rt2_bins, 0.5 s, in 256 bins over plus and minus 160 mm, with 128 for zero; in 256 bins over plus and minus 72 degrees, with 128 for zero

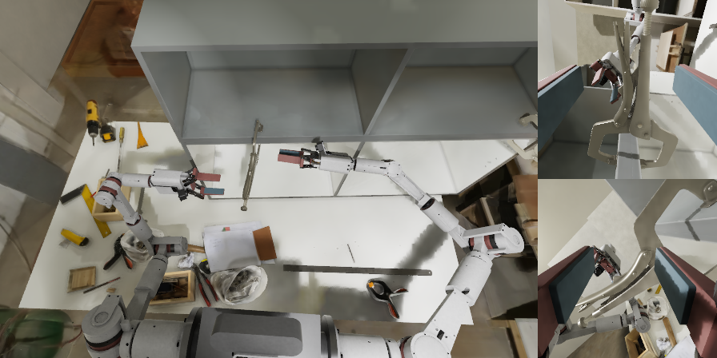R 498 -30 558, 8 100 -1, 72 -7 -69, 49. L 409 144 519, -1 -100 1, -10 -1 -99, 70. Camera 63 -18 1282, 44 3 -90, 6 -100 0

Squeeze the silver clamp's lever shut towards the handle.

1 128 128 128 128 128 128 90 128 128 128 128 128 128 25
